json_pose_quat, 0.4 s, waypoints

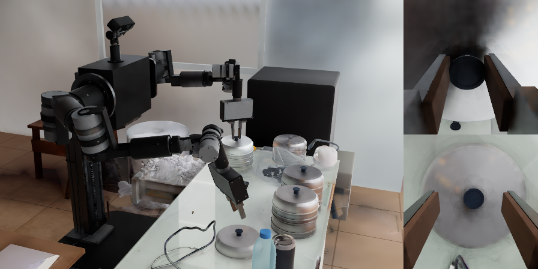R 698 -500 127, 23 24 -94, 71 -71 0, 44. L 519 109 147, 1 0 -100, 81 59 0, 23. Camera 1021 -1742 852, -32 88 -34, 94 34 0
{"right": {"position": [0.698, -0.500, 0.127], "rotation": [0.067, -0.910, -0.378, -0.157], "gripper": 0.044}, "left": {"position": [0.519, 0.109, 0.147], "rotation": [0.003, 0.455, 0.891, 0.001], "gripper": 0.023}}

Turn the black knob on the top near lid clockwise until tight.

{"left": {"position": [0.519, 0.109, 0.153], "rotation": [0.003, 0.455, 0.891, 0.002], "gripper": 0.000}}
